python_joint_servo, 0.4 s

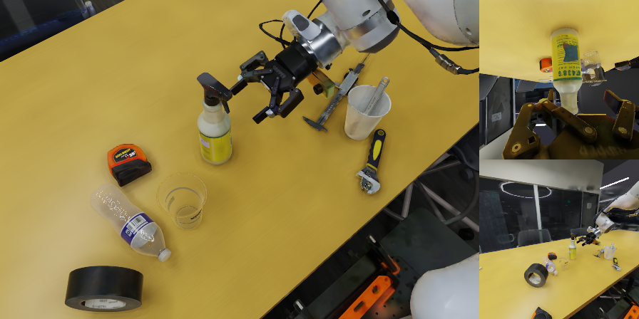R joints -43 19 24 -116 55 100 -130, 551 27 141, 6 91 -40, -99 10 8, 88. Camera 128 352 829, 41 -31 -86, -60 -80 0
arm.servo_j([-0.759, 0.328, 0.414, -2.029, 0.967, 1.740, -2.264])
arm.gripper.move(0.088)

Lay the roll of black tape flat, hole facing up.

arm.servo_j([-0.727, -0.060, 0.406, -2.205, 0.851, 1.635, -1.592])
arm.gripper.move(0.058)
